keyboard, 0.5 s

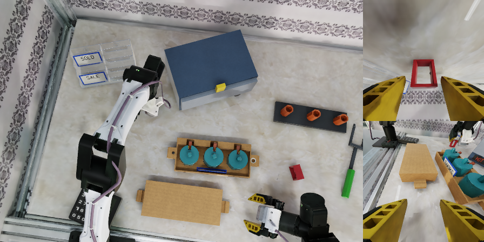R 203 895 -52, -84 48 25, 24 -8 97, 58. L -188 905 283, -50 87 5, -13 -2 -99, 61. Camera 946, 0 97 24, 100 0 0

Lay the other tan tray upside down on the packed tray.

R> x1 L> f1
